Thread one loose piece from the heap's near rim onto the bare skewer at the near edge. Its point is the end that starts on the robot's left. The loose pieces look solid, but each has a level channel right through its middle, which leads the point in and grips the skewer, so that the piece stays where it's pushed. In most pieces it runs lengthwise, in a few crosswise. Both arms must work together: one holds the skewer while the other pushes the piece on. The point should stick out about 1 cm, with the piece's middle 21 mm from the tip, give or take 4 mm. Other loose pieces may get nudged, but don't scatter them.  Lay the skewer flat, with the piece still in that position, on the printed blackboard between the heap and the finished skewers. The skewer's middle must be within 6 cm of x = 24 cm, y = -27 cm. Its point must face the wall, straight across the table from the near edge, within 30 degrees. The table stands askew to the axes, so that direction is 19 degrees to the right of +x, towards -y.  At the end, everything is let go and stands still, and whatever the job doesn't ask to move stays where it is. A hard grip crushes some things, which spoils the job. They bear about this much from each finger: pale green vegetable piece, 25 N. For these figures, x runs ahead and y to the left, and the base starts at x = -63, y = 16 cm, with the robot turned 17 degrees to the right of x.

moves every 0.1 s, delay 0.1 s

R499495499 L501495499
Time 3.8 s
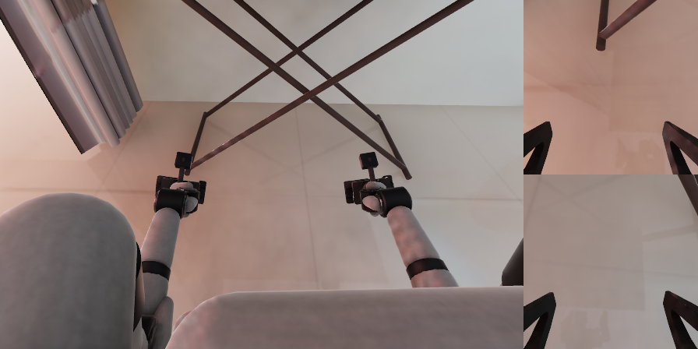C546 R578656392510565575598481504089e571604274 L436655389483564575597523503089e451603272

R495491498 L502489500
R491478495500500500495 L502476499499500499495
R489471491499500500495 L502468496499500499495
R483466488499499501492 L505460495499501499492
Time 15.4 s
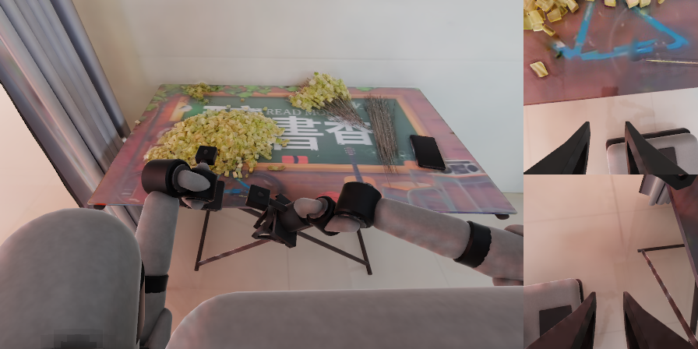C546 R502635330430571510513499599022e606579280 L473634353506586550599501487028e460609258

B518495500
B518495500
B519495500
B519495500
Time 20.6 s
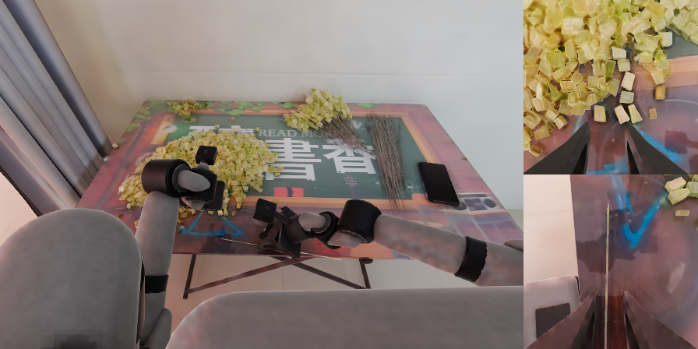C546 R499644329430571511515499599022e600580276 L468632353506586550599501487028e454607258

R502505498
R501504498
R501504499
R500504499
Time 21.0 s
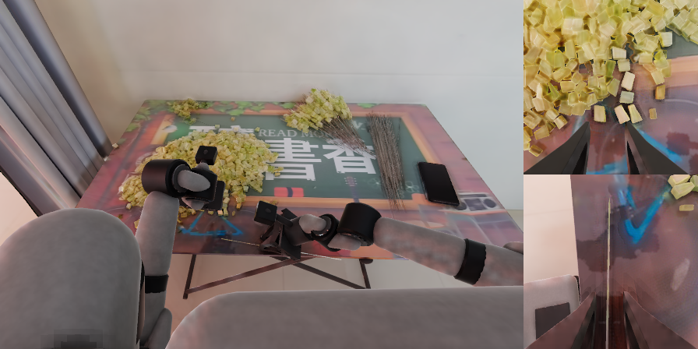C546 R500646329430571511516499599022e600580276 L468632353506586550599501487028e454607258

R500504499
R500500500
R500500500500500500500
hold
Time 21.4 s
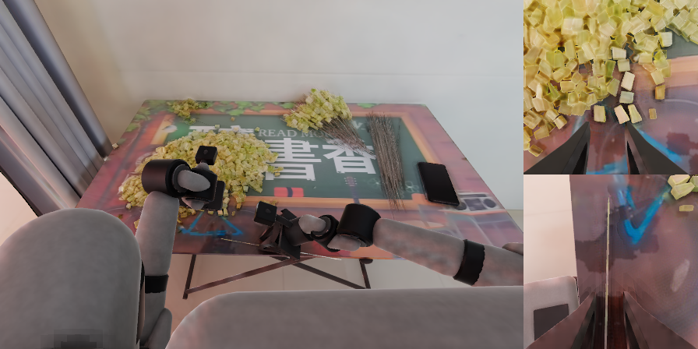C546 R499646329430570512515499599022e600581276 L468632353506586550599501487028e454607258

hold
R500501500
R500502500
R501502500500500500478
R501502499500500500478
R502501499500500499490
R502501499
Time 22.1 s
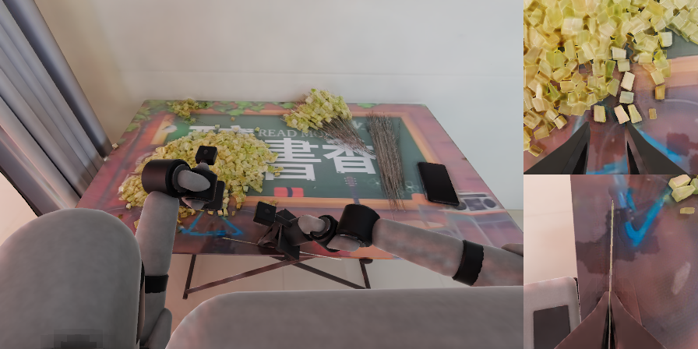C546 R499646329429570512515499599001e600581276 L468632353506586550599501487028e454607258

hold
hold
R502496499 L505499501
R502491500 L510499503500501500500
R513483502 L520502506500502500500
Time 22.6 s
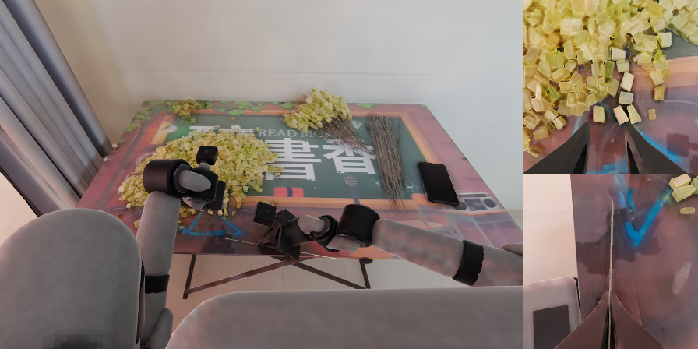C546 R499646329430570511515499599001e600580276 L469633353506586550599501487028e455607258

R524477507 L524504508500503500500
R534478511 L525508508
R538481515 L521510508501502500500
R534484512 L518511507
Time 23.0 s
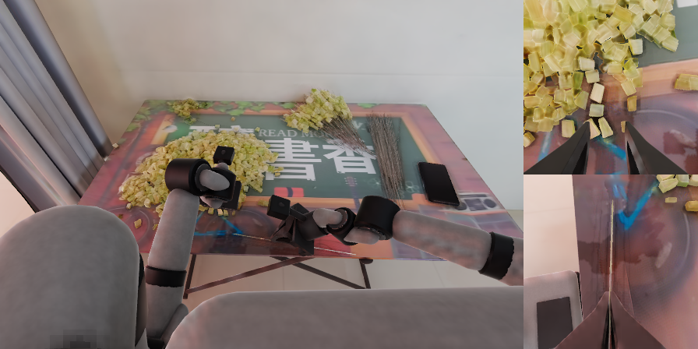C546 R508641330430571511515499599001e606574275 L478635355508586550599501483028e459608261

R531488511500499500499 L514512505500501500500e513502501
R527491510 L510511505e513502500
R525493510 L512511502499502498500
R522496508 L510510501
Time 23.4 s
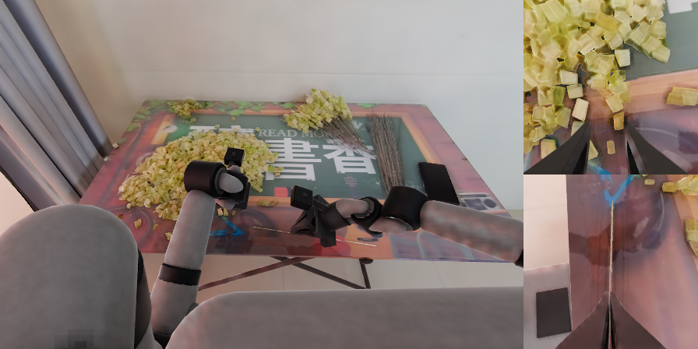C546 R519638333430571510513500599001e611567273 L482639358507586550598502482028e462608262

R514496507 L504506500e508501498
R511495507 L503507500e509502495
R510495506 L503509499
R512496507 L505510497
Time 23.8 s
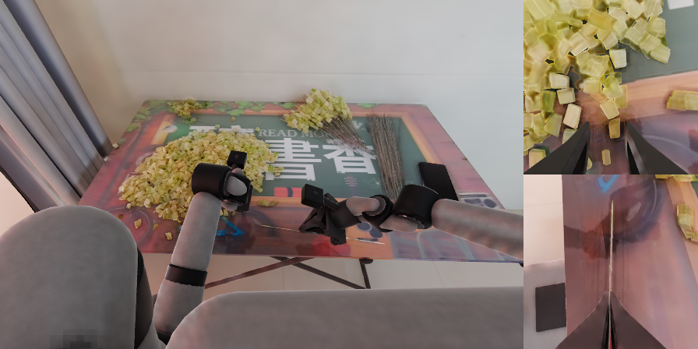C546 R524638334430571510513500599001e613564272 L483642359508586550598502481028e464608262

R511496506 L502510497
R509495506 L502509497
R506495505 L502510497
R503496505 L501510498
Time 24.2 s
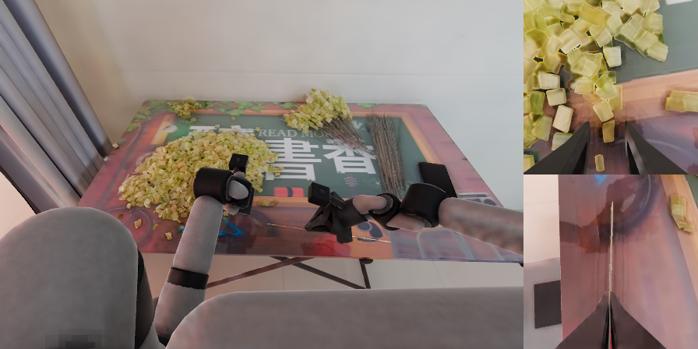C546 R528638335430571510514500599001e614562271 L484644359508586551598502481028e464609261

R501495504 L501508498e506502495
R501495504 L501505497499500500495e506502496
R501495504 L503503497499500499495
R501495504 L504502497499501499491
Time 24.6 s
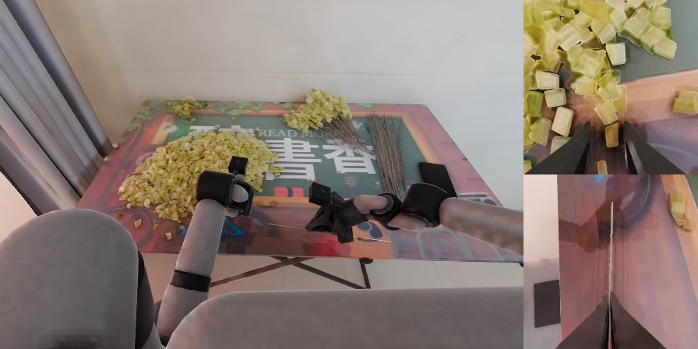C546 R528638335430571510514500599001e614562271 L484647360508586551598502481024e465609260

R501496503 L502501498500500499491
R500497501 L502501498500500499491
R500498501 L501502497499500500493
R500498501 L501501498499500500495
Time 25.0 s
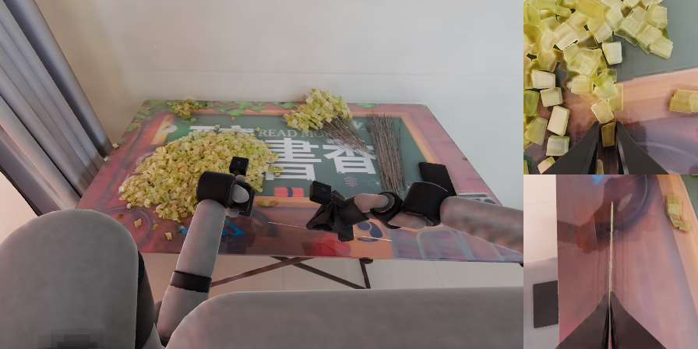C546 R528638336430571510514499599001e614562271 L484647359508586551598502481012e465609260

R500498501 L502501499
R500498501
R500498500
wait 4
L501497499
L501494499500501499500
L501490498500508499500
L501487500501514500500
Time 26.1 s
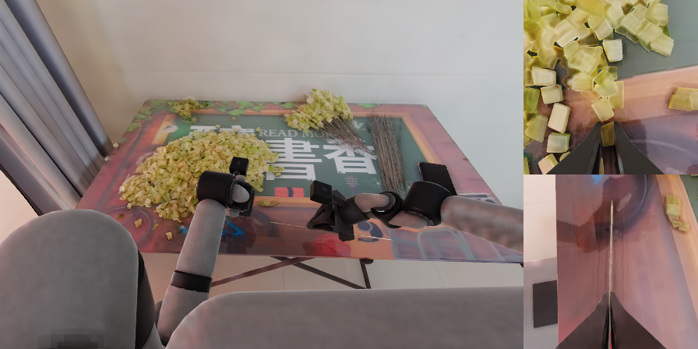C546 R528637336430571510514499599001e614562271 L486647358512586549597499478010e462608260

L497487499501518502500
L496483501502520502500
L498482500502521502500
L498482499502521502500
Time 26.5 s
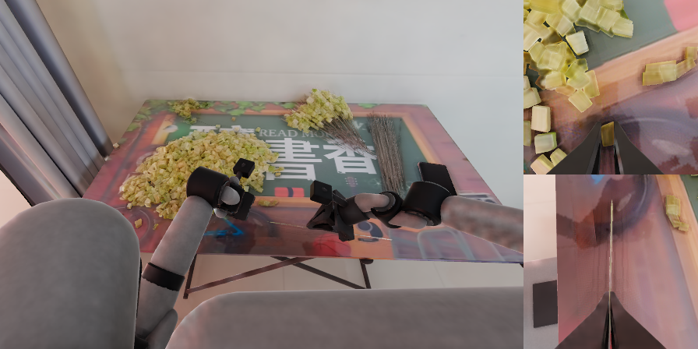C546 R528637336430571510514499599001e614562271 L487644355525587542588498452010e447602262

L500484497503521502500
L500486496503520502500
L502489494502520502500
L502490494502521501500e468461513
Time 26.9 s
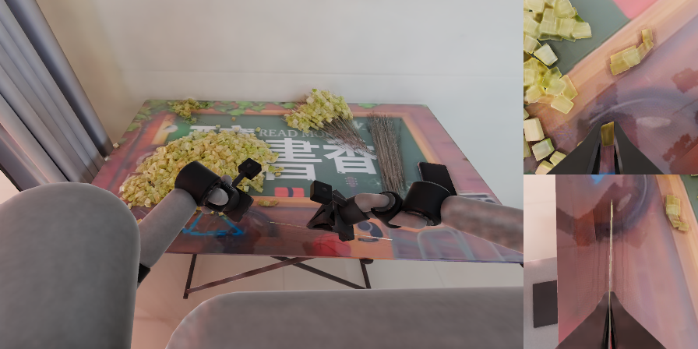C546 R528637336430571510514499599001e614562271 L489642352535587535573499432010e435593265

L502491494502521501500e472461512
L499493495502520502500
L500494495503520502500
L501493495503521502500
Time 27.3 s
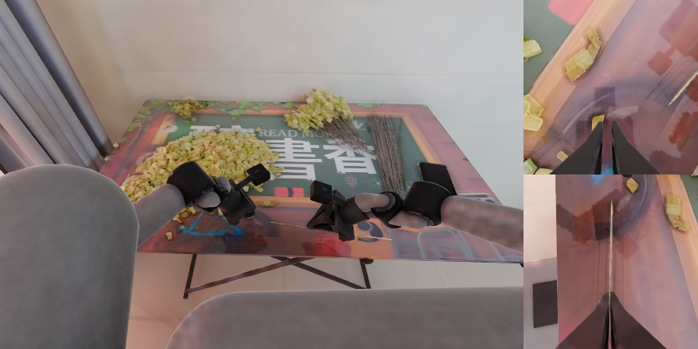C546 R529637336430571510514499599001e614562271 L494641347546586524550497413007e425581268

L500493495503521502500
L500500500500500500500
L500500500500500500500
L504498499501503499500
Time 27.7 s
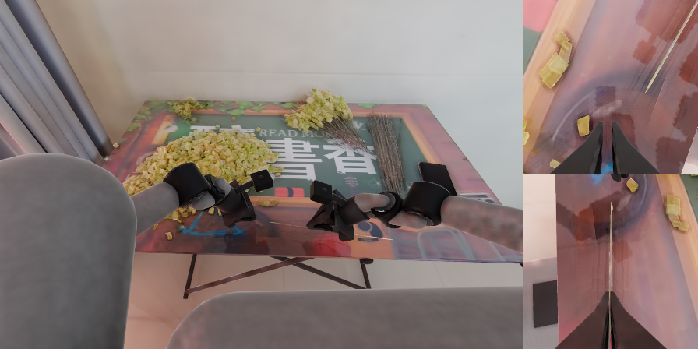C546 R529637336430571510514499599001e614562271 L494641344548586516536497407007e422575270

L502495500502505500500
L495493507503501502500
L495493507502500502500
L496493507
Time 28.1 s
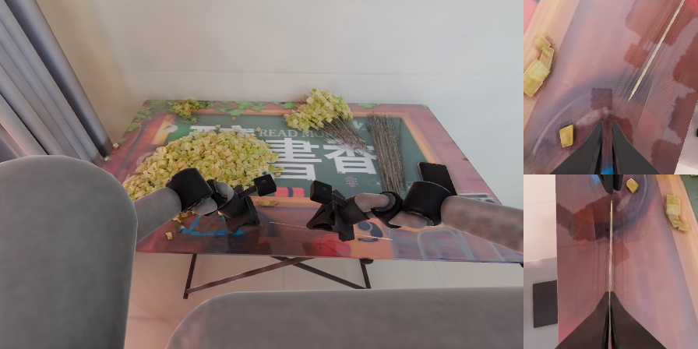C546 R529637336430571510514499599001e614562271 L497642342551585513533495406007e423576270

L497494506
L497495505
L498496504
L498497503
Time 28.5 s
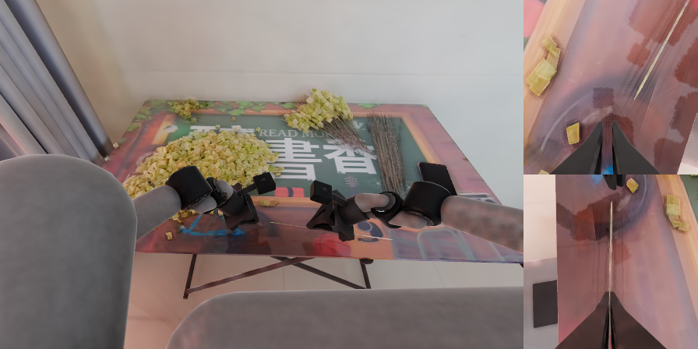C546 R529637336430571510514499599001e614562271 L496642343550585514533496406007e423575270

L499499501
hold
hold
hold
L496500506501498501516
